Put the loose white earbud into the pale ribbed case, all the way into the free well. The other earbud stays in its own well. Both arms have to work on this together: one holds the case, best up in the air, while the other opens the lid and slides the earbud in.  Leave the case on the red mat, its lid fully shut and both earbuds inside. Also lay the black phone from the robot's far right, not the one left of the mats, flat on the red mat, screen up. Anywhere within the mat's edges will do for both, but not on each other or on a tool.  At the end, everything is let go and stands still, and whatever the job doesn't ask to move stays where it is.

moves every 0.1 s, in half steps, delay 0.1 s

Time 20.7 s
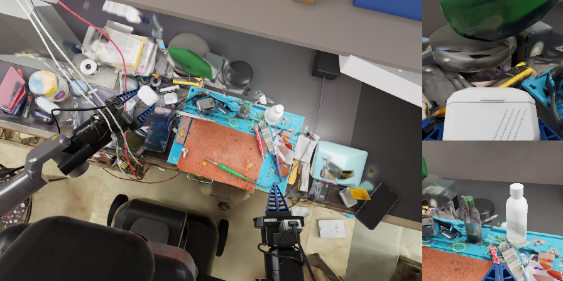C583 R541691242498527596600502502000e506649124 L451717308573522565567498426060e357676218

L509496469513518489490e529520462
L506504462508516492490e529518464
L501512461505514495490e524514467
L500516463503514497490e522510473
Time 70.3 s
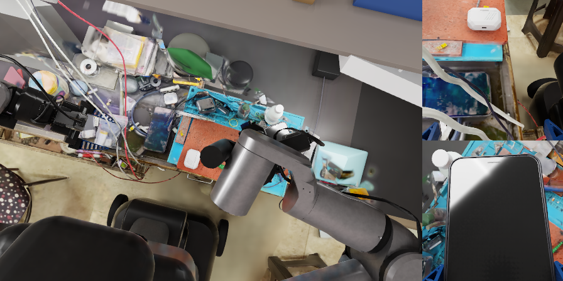C583 R529676265526594524534514407078e566613215 L429705276579556473471494404071e347661237

R499496502e496496505
hold
hold
hold
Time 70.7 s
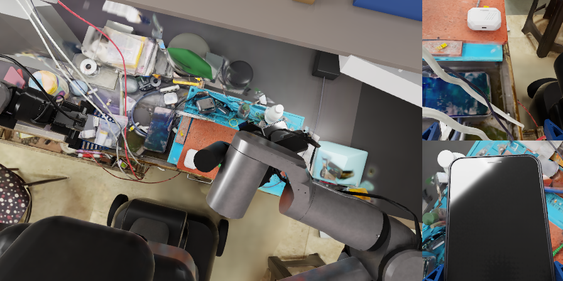C583 R529675265527593525535514407078e565612216 L429705276579556473471494404071e347661237

hold
R498502499e499502504
R492512506497504503490e494508515
R482526514492510506490e488514530
R474540518490516507490e479522544
R465550521485518508490e470530554
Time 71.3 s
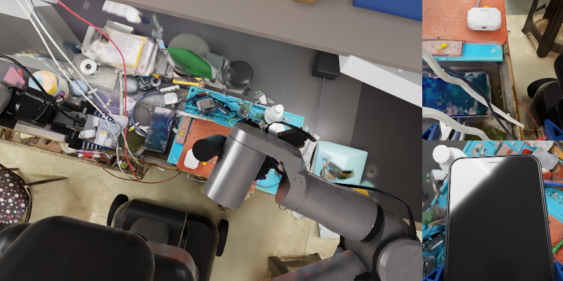C583 R527679267526594520529512405078e563614220 L429705276579556473471494404071e347661237

R461560522483520508490e462534562
R455570521482524505490e450538567
R453580518479526500490e441540571
R452584516479526494490e428542571
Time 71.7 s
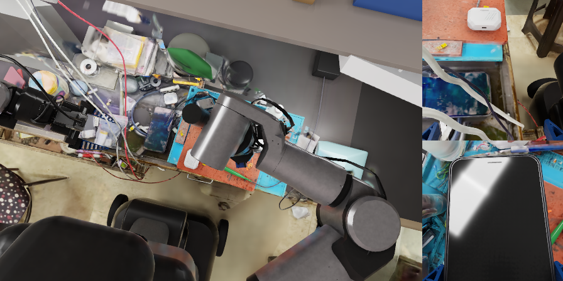C583 R519692271524597504513501401078e555621232 L429705276579556473471494404071e347661237

R454586510480526488490e421542567
R457584507484526483490e413542561
R462582502487524480490e408540553
R468574502490522476490e407536545
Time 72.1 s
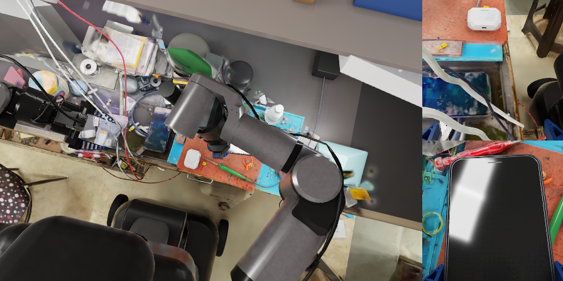C583 R510709273531594487493488401078e539629245 L429705276579556473471494404071e347661237

R475566501495520472490e405534536
R478556504500516471490e405530528
R482546505504514472490e412526519
R487534509507512475490e420520513
